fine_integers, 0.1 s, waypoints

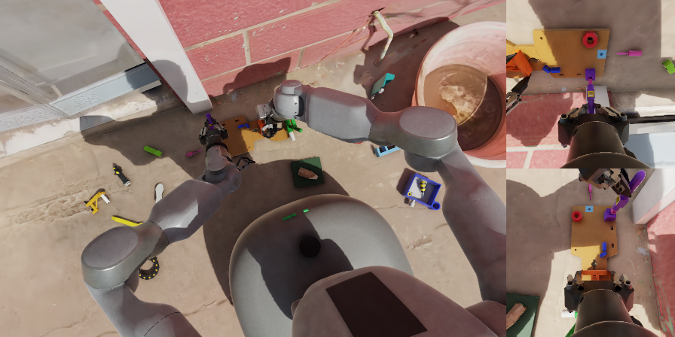R 505 6 34, 1 27 -96, 100 -2 0, 60. L 572 169 106, 73 -2 -69, 2 100 0, 15. Camera 312 99 1142, 5 -2 -100, -32 -95 0
50455,604,3359,-20960,-20587,-2899,6002,57246,16932,10574,299,23285,-102,1550

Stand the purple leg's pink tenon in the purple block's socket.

50498,568,3359,-21001,-20702,-2799,1866,57246,16932,10574,238,23171,-127,0
